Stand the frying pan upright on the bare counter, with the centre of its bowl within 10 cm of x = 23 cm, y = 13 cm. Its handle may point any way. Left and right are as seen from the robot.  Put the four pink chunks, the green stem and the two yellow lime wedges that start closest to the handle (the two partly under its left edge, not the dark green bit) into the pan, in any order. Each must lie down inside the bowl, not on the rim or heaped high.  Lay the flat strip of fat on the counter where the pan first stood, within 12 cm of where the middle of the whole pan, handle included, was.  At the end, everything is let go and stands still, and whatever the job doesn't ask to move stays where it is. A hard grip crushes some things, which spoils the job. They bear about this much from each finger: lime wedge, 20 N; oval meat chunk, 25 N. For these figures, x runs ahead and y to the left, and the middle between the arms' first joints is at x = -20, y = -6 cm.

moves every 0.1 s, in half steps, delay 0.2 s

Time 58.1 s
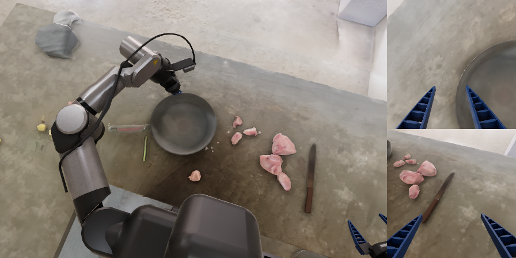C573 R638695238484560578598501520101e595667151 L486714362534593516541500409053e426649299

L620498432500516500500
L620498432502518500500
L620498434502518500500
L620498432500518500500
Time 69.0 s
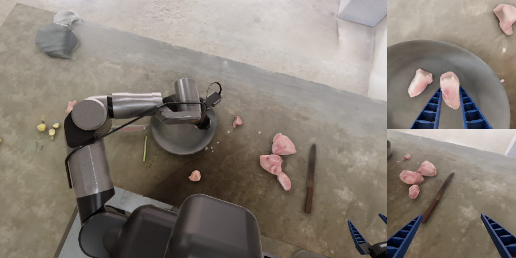C573 R638695238484560578598501520101e595667151 L507726327515598515569500428027e437641301

L500512498500500500515
L502504500500500500510
hold
hold
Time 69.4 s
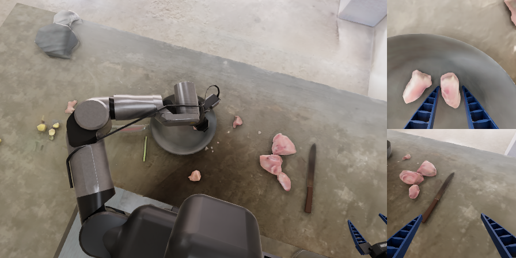C573 R638695238484560578598501520101e595667151 L507730327515598515569500428039e437643301

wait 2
L498482500
L500464500
L519426505502500498523
L533402504503500495523
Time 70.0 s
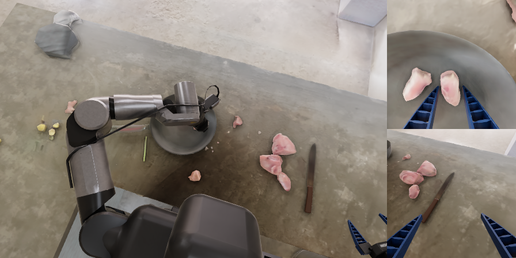C573 R638695238484560578598501520101e595667151 L506729327514598514570500428040e437642301

L577410513508498490512
L610432513512496490500
L630464509512496488500
L636486512514496487500
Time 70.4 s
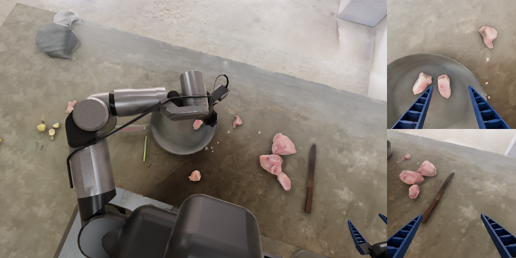C573 R638695238484560578598501520101e595667151 L517713329517597518571500430062e443637300

L622514511510496490500
L607532507509498492500
L560542506506498497500
L524542500
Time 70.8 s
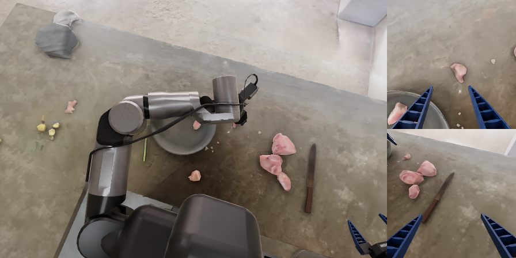C573 R638695238484560578598501520101e595667151 L543712331525593526573500432062e462638299

L505526503
L502508500e500514502
Le496510503
hold
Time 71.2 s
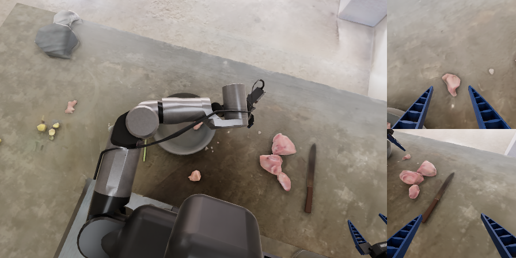C573 R638695238484560578598501520101e595667151 L548718331525593528574501432062e469643298

hold
hold
L501514496
L501530492
L496556491
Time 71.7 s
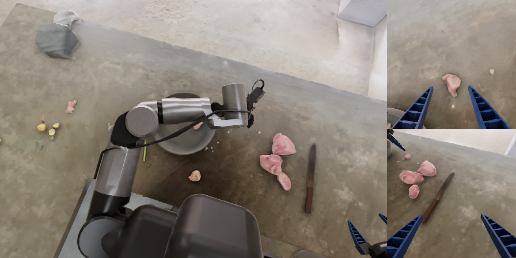C573 R638695238484560578598501520101e595667151 L548718331525593528574500433062e469644298

L497568494
L495554495498500500492
L496534499498500500492
L498516500500500500484
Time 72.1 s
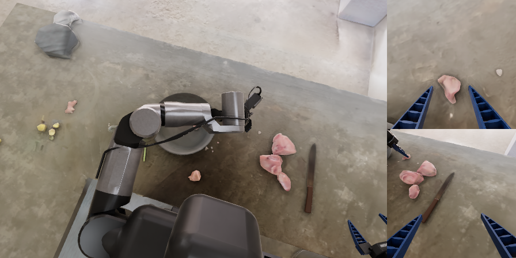C573 R638695238484560578598501520101e595667151 L549729330526593528574500432060e469649299

L498506500500500500484
L500502500500500500484
L500500500500500500484
L498500500500500500484
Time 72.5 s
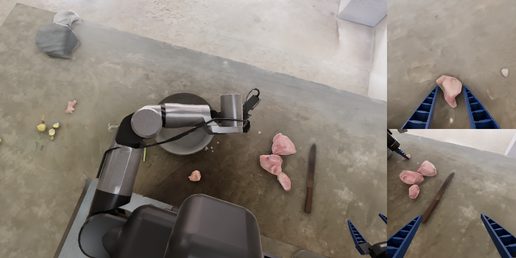C573 R638695238484560578598501520101e595667151 L549732330526593528574500433040e469650299

L498500500500500500484
L500500500500500500484
L500500500500500500485
L500500500500500500486
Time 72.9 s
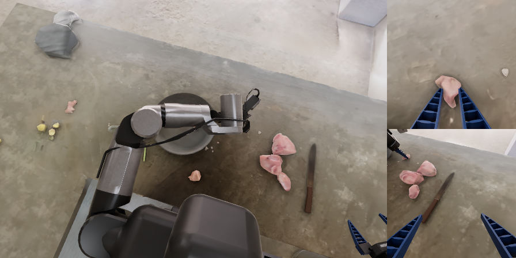C573 R638695238484560578598501520101e595667151 L548732330526593528574500433024e469650299

L500500500500500500487
L500500500500500500492
L500482500500500500492
L498462500500500500492
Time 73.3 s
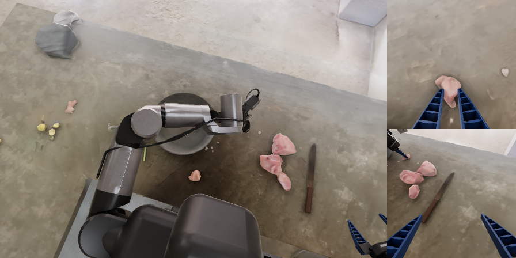C573 R638695238484560578598501520101e595667151 L548732330526593527574499433022e469650299

L478430502
L454412504
L414424509502502500490
L386446508
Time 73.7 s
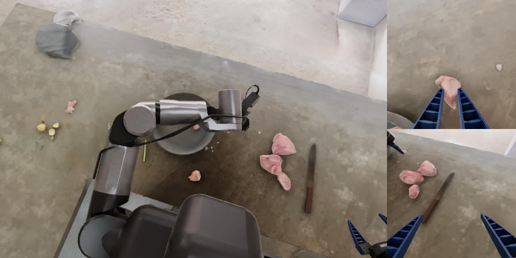C573 R638695238484560578598501520101e595667151 L544722330525593527574500433022e463646300

L368474509500504500490e365496504
L365490508e364510492
L361502508498504500490
L363504508
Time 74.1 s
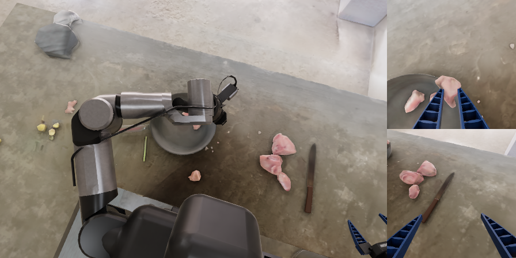C573 R638695238484560578598501520101e595667151 L520713332526593527572500431022e440640301

L367520507500502500490
L369534507
L397560504e422526459
L427580501498500500490e451540474
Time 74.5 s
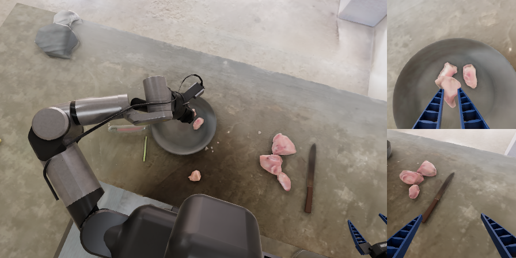C573 R638695238484560578598501520101e595667151 L492715334527592527569501428022e416640294

L467568496
L487548498
L502526498500500500527
L500512498498500500527
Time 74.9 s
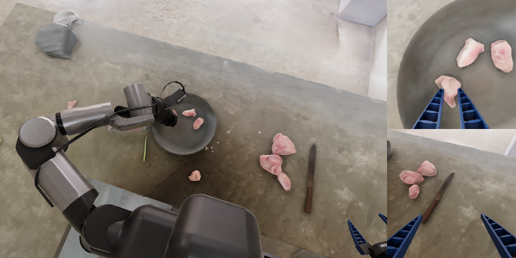C573 R638695238484560578598501520101e595667151 L480728335527593526569500428021e406645289

L502502498500500500518
hold
hold
hold
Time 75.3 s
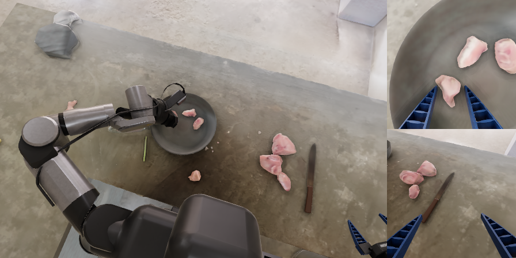C573 R638695238484560578598501520101e595667151 L480730335527593527569501428047e406646289

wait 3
L500482500
L500466500
L490438490500498500486
L479420475498496502486
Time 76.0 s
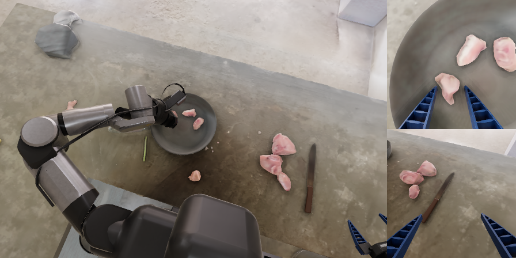C573 R638695238484560578598501520101e595667151 L479729334526593526569500428047e405645288

L456430447490484510492
L437450420481474518500
L425474408473468521500
L424490406471464521500
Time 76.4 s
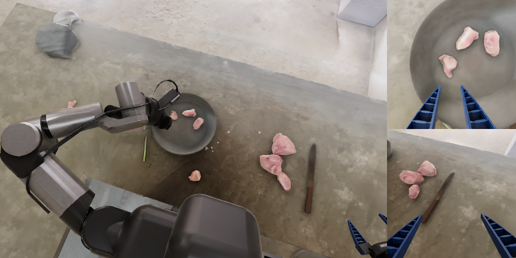C573 R638695238484560578598501520101e595667151 L472716325519596521576500435034e401638284

L429504411475470517500
L435512420478478512500
L456522447487488506500
L477528474494496503500
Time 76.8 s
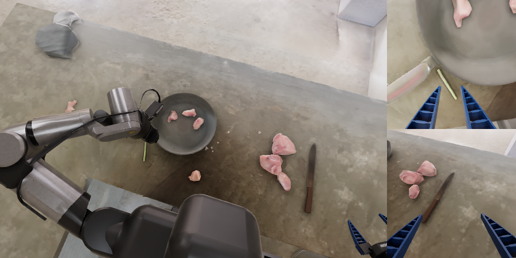C573 R638695238484560578598501520101e595667151 L457715305503600504589500455034e397634279

L490518490
L497506496
hold
hold
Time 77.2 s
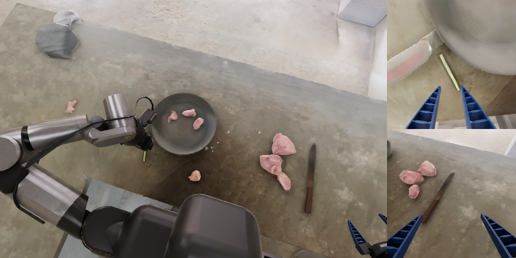C573 R638695238484560578598501520101e595667151 L452719300500600500591500458034e395634276

L500514498500488500500
L500528498500476500500
L497550496500474500500
L497564496500474500500
L497552492498486500493
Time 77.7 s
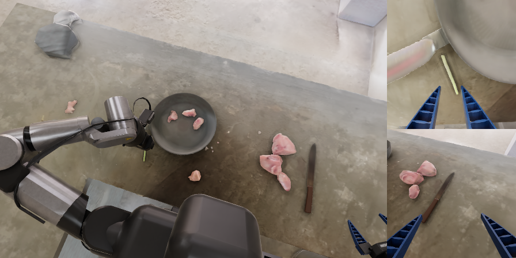C573 R638695238484560578598501520101e595667151 L452723300500600501595500470034e395635276

L499534494498498500493
L500516498498500500486
L500506500498500500486
L500500502500500500486
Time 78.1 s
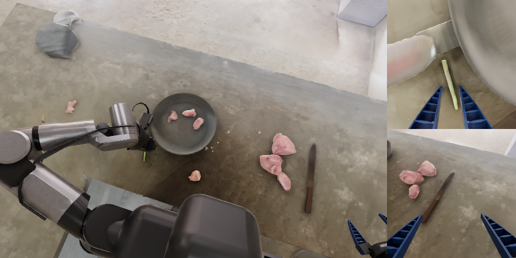C573 R638695238484560578598501520101e595667151 L452732300500600500598500478026e395638278

L500500500500500500489
L500500500500500500492
L500500500500500500494
hold
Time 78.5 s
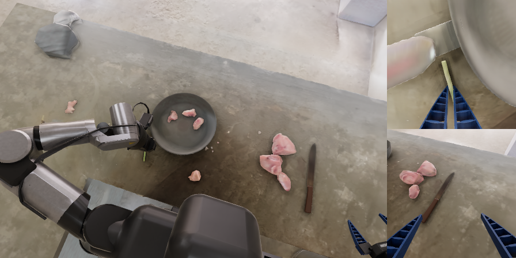C573 R638695238484560578598501520101e595667151 L452732300500600500598500478006e396638278

hold
L500484500
L500466500
L510434508502504500497
L517410513502506500497
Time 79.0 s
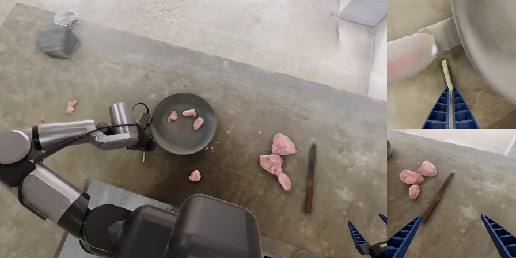C573 R638695238484560578598501520101e595667151 L451731299500600499598500478004e395638278

L543408537504522499497
L564418552504538499497
L589454565502550498497
L603484575502554498497
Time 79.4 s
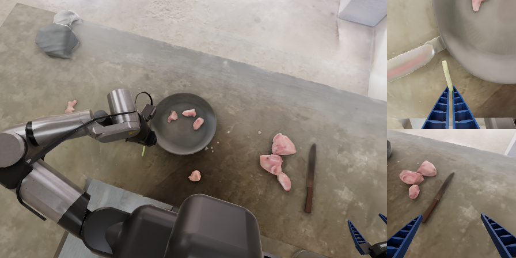C573 R638695238484560578598501520101e595667151 L455716302499600499595501470004e397634279

L593526565500548498497
L579556553500542500497e584520548
L546580530500524502497e556518531
L522586519502510502497
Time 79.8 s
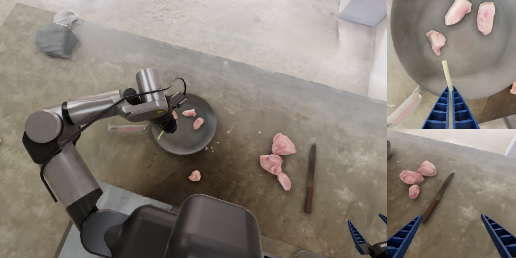C573 R638695238484560578598501520101e595667151 L476714317501600500575500434004e416639294

L505568505
L500546498
L500520500500500500515
L500508498498498500515e506482501
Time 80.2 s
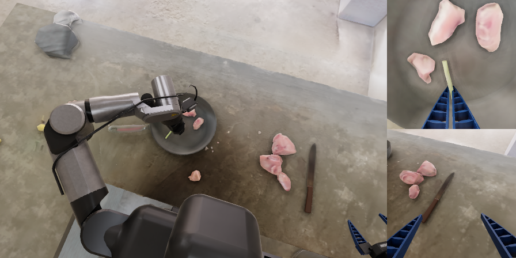C573 R638695238484560578598501520101e595667151 L480728320500600501569501428004e423644298

L500502502500500500511e506480499
L497498505
hold
hold
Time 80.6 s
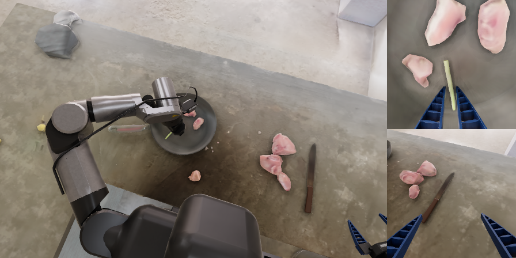C573 R638695238484560578598501520101e595667151 L480731320500600500569500428017e424643298

hold
hold
L500482500
L500466500
L486436502500500498530
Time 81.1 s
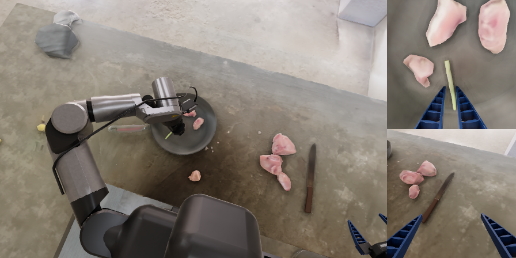C573 R638695238484560578598501520101e595667151 L480731320500600500569501428017e424643298

L472414503500500498530
L434418508504500497517e442448460
L403434505506502497500e418454441
L379462505506500497500
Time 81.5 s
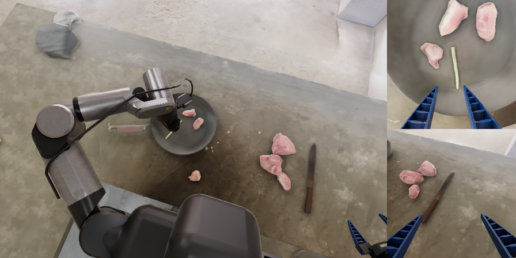C573 R638695238484560578598501520101e595667151 L477719320500600499570500428044e420637296

L374480502503500495500
L370494501503500495500
L372500502505500495500
L370502501503498495500
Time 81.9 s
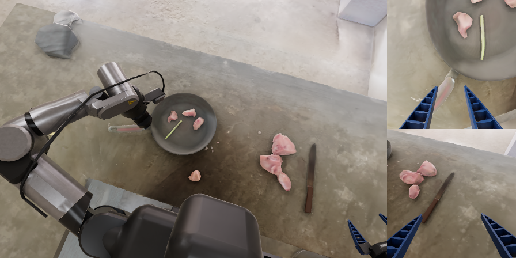C573 R638695238484560578598501520101e595667151 L453709321503600503568500426046e402630282

L370502499503498495500
L368502501505498495500
L368504501505498495500
L368502501503498495500
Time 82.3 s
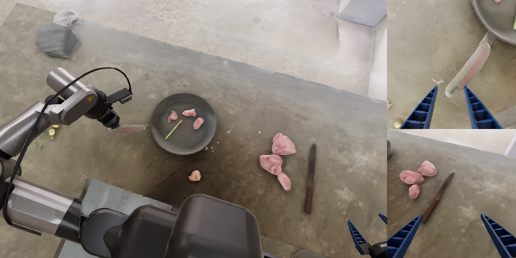C573 R638695238484560578598501520101e595667151 L423709322507599507566500425046e389629264

L368502501503498495500
L369502503505498495500
L366504501503498495500
L368508499503498495500e507500517
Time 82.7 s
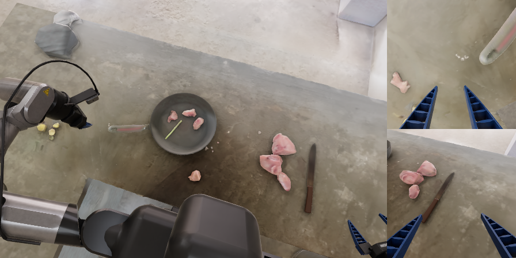C573 R638695238484560578598501520101e595667151 L400709323511599510565500424046e385628254

L370512499e511510537
L380526499500496498500
L398538500
L437544497
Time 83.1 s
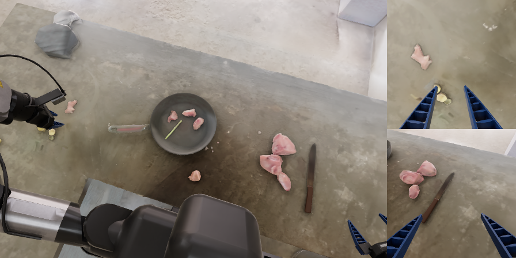C573 R638695238484560578598501520101e595667151 L369710324516598513564500423046e386630258

L473542497
L493524497
L495508497
hold
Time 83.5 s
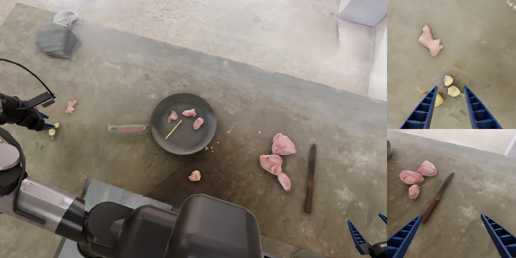C573 R638695238484560578598501520101e595667151 L359718324516598513565500424046e388636266

hold
hold
L496518499500492500500
L492532501502482500500
L493552497500480500500
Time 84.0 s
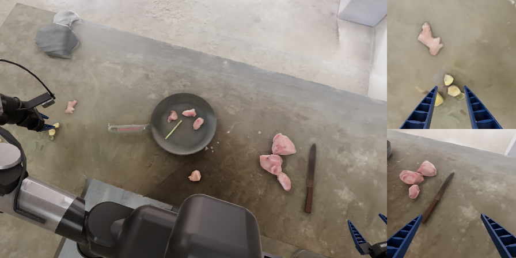C573 R638695238484560578598501520101e595667151 L358719324516598514566500425046e388637267

L495564497498480500500
L499552494498490500495
L501532496498498500495
L500514498498500500490
